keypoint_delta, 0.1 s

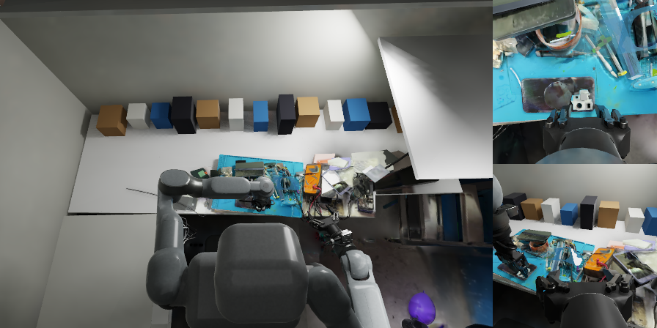R 299 1175 274, -25 57 78, 95 2 30, 89. L 56 1329 319, 0 100 1, 99 0 -16, 50. Camera 1382, -1 92 39, 100 1 0

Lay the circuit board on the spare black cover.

L500496499494500500503500498
